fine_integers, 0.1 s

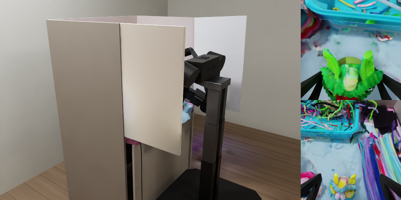R 440 -186 134, 74 0 -67, 0 -100 0, 98. L 519 78 43, 55 2 -84, 2 -100 -1, 87. Camera -660 1460 798, 55 -76 -34, -81 -58 0
43961,-18630,13430,28677,-10,12715,9840,51938,7837,4320,-29974,-350,-8984,8711

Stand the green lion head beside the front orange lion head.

43961,-18639,13438,28682,-12,12721,10000,49178,6475,5079,-30010,-304,-9241,8120
